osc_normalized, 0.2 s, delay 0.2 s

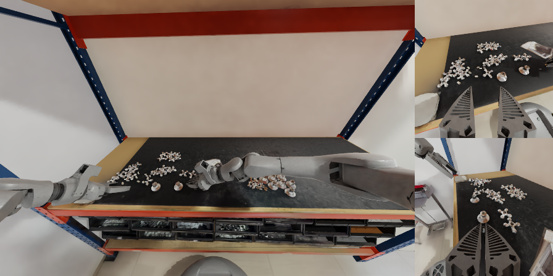R 490 152 81, 26 72 -64, 94 -34 0, 8. L 428 494 137, 62 -17 -76, -26 -97 0, 75. Base. Camera 59 26 665, 85 3 -53, 2 -100 -2

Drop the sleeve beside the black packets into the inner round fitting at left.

[0.039, 0.051, 0.009, 0.058, -0.037, -0.004, 0.91, 0.000, 0.000, 0.000, 0.000, 0.000, 0.000, -0.26, 0.000, 0.000, 0.000]
